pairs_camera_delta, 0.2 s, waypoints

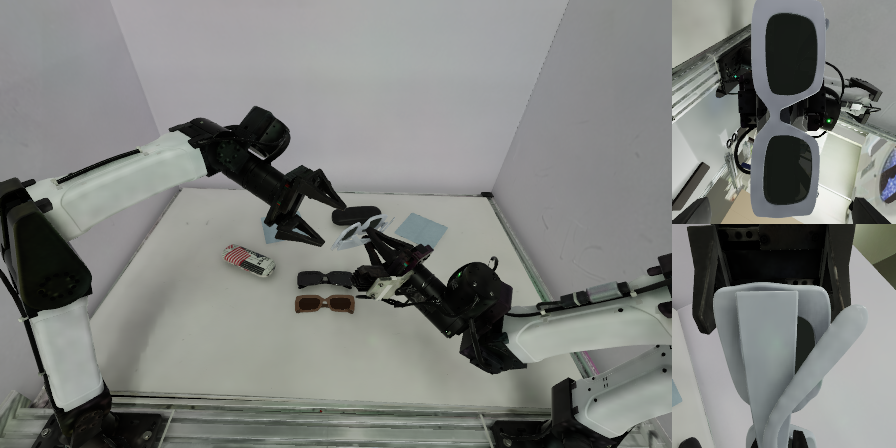R 60 25 552, -66 -66 36, 46 -73 -50, 11. L -15 -1 530, 83 56 -7, 44 -72 -53, 76. Camera 679, 1 -76 -66

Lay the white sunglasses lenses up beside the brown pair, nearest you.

R: position x=+0 y=+1 z=+2 rotation rx=-0.2 ry=+0.0 rz=-0.2 grip=-7 | L: position x=+20 y=+5 z=+0 rotation rx=+2.0 ry=-1.0 rz=-1.0 grip=+1
